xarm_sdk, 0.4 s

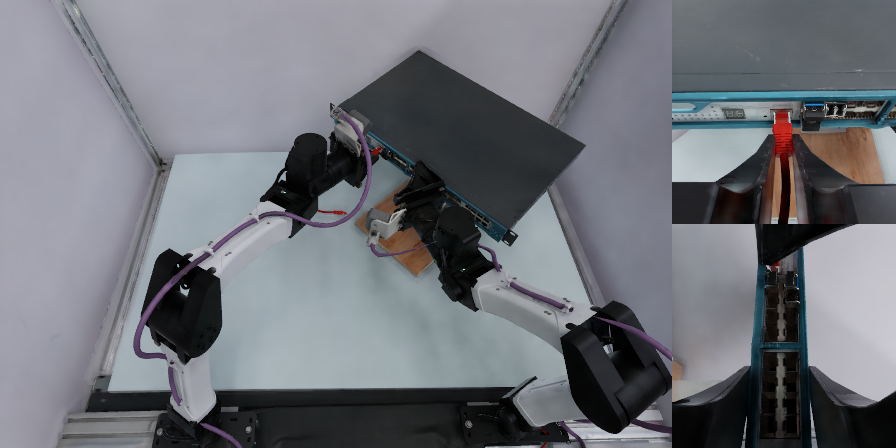R 422 -131 294, 93 38 3, -2 -3 100, 42. L 480 -45 296, 68 -72 -9, -73 -68 -3, 12. Camera -124 20 925, 56 2 -83, -2 -100 -3
right.set_servo_cartesian([422.0, -131.3, 293.9, 88.1, -1.1, 112.2])
right.set_gripper_position(414)
left.set_servo_cartesian([479.9, -45.0, 296.2, -160.8, -84.4, -66.0])
left.set_gripper_position(116)

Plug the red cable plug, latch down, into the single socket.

right.set_servo_cartesian([425.3, -129.0, 294.9, 87.8, -0.6, 112.7])
right.set_gripper_position(339)
left.set_servo_cartesian([486.9, -57.1, 299.1, -152.3, -85.1, -76.3])
left.set_gripper_position(0)
